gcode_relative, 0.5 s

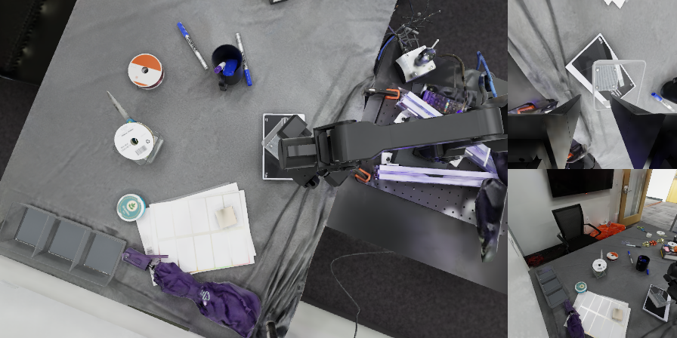R 320 143 130, 15 -3 -99, 92 -35 15, 41. Camera 410 268 855, 2 -5 -100, -93 -36 0

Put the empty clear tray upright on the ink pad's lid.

G91 G1 X-46.9 Y-21.1 Z31.9 A4.7 B-9.9 C-0.1 S83.2
